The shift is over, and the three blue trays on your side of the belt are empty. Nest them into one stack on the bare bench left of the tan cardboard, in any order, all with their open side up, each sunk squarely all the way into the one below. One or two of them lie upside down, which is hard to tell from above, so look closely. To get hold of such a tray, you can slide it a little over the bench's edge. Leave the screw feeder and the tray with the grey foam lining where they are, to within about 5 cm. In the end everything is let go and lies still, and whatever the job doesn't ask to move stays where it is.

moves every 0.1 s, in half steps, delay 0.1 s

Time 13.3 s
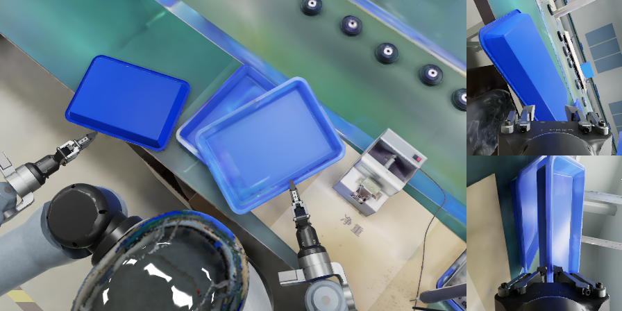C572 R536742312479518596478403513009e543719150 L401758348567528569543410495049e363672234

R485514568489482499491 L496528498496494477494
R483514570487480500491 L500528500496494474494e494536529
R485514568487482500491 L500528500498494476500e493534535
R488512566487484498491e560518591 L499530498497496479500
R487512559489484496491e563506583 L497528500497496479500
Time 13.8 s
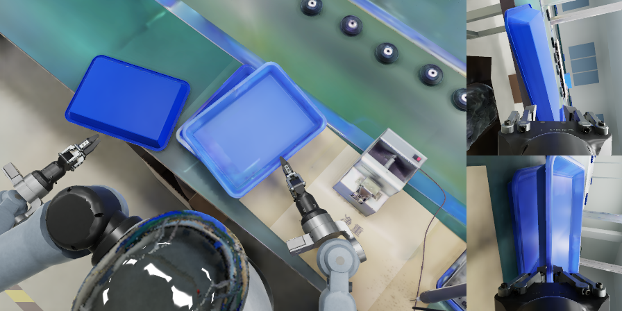C572 R531745327464528589475405520009e551730170 L402762348569515571524403498044e362680239

R492512549492488497491 L498522501497498481500
R494512539492490499491 L497520500498498486500e495520531
R494508524494494500491e540490537 L497514500498498491500e491506529
R500504521496496498491e544482530 L499514498498500494500
R497508518494494500491 L499512498499500493500
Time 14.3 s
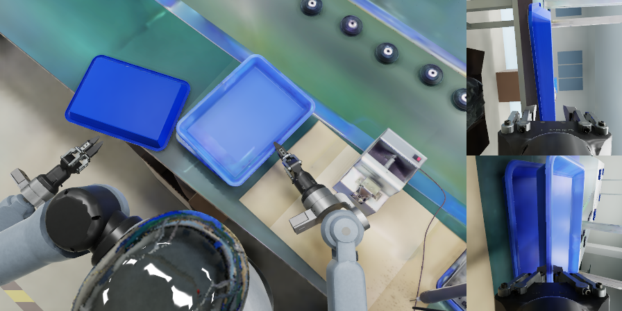C572 R527748338455536582471407525009e563731186 L401766348569505572508400499044e362687245

R498504520496496498491 L500512500499500493500
R499504517497496500491 L502510499
R498502513e531484521 L502508499499500496500e493500519
R500504513497498500491e537478518 L502508499e493498522
R503506510 L500510497497500497500
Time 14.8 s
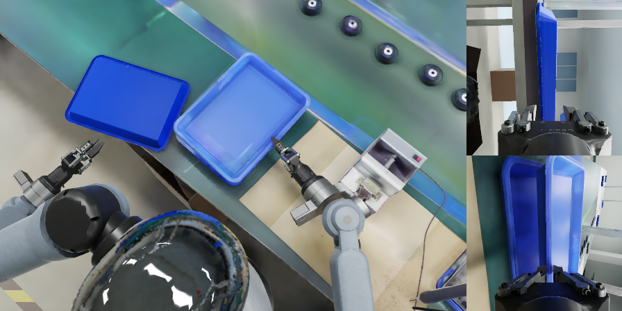C572 R526749342452537579470408526009e568729192 L402767348569501573503400499044e362689247

R502502511497498500491 L499508498
R499502511 L500506500499500496500
R499500508e518488511 L500506500
R503502503e518488506 L499506498
R506502500 L499504498
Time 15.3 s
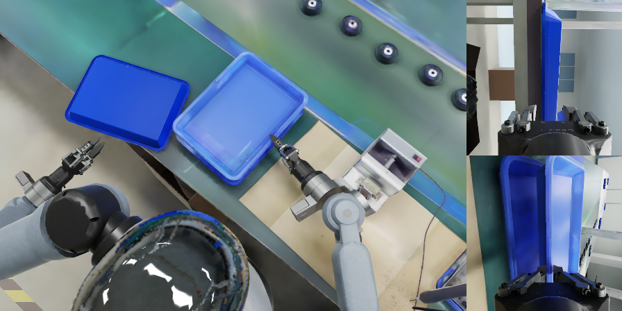C572 R525750344451539578469409527009e572727195 L402768348569500573500400500044e362691249

R504500502 L500504497
R504498502 L500504497
R504498502
R504500502
hold
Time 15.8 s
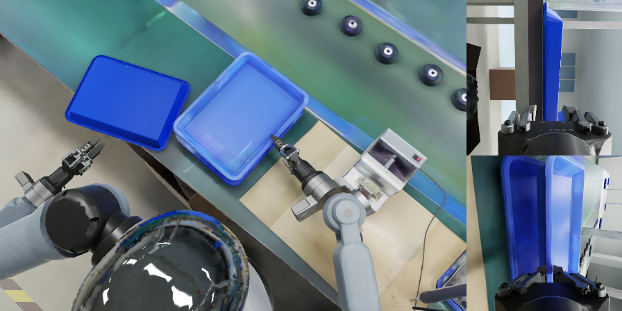C572 R525750344451539578469409527009e573726195 L402769348569500572501400500044e362691249

hold
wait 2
R500522497 L515500514
R499546496499500498491 L528500526
R496562493 L536494533
R493556495e503498500 L533492532
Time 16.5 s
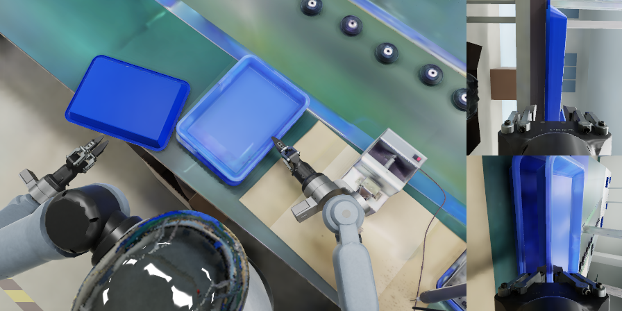C572 R526755344452540578469409527009e572726195 L405769351569501572501400501044e362692250

R493542498e508494503 L528494529
R499534498 L523496527e493500522
R500516500 L513496515502500499460e493496519
R499506498 L508498503500502500460
R494500500 L500500500500500500467
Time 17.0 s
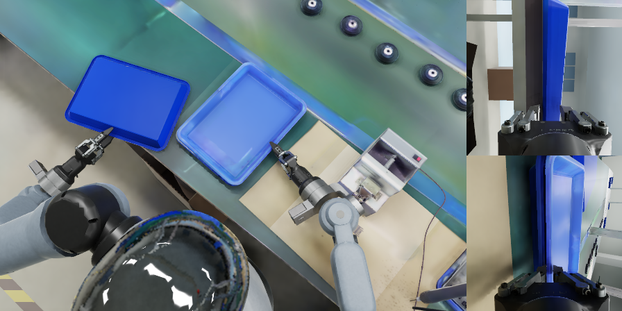C572 R526763343452540578469409528009e573726195 L410769356569500572500400500026e362693253

R494500500 L498502501500500503481
R496500498 L500502500498500501481
R496500498 L500502500498500501481
R496500498
hold
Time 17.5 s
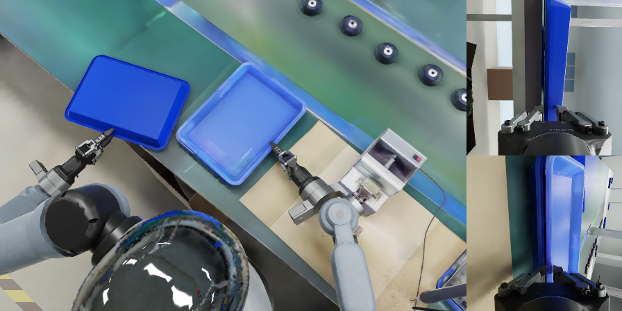C572 R526763343451540578469409528009e573726195 L410768356569500572500400500019e361692253

L500498500
L500494500
L500472500
Re514490504 L500452500
Re517488504 L500434500502500499482
R504500502 L503424500502500499484e479432497
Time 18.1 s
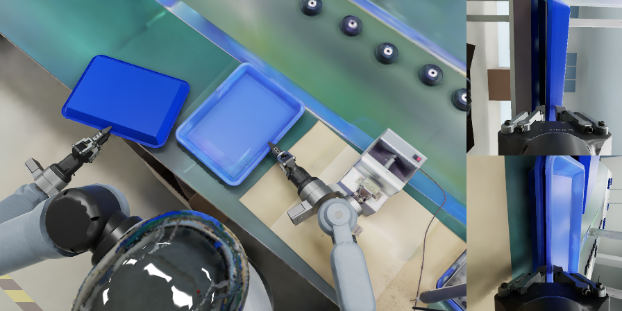C572 R525763343451540577469409528009e574725195 L410762356569501572501400501015e360686251

R503498503 L504430499502500499487e480434501
L509436498502502499489
L506440498502500499490
L503446500502500499491
Re513490502 L503452500503500497492
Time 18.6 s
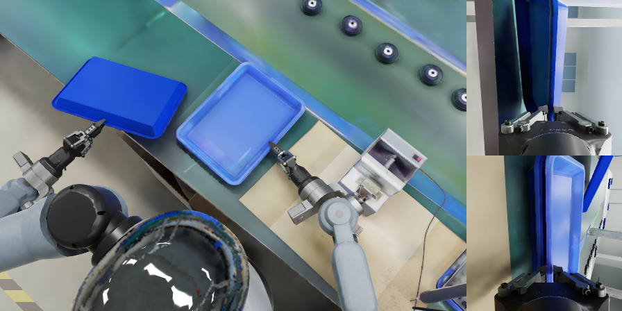C572 R525762343451540578469409527009e575725195 L410748356569502573502400501009e356672250

Re515488503 L504462502503500497492e492468509
L503468500e492468512
L506470500
L503472503
L503474503
